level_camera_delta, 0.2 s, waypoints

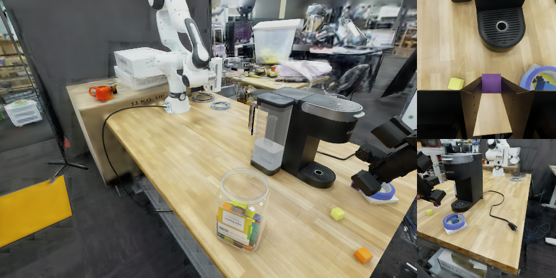R 461 447 480, -25 88 40, 85 0 52, 21. Camera 541, -1 50 87, 100 2 0

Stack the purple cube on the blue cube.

R562494527500524500493
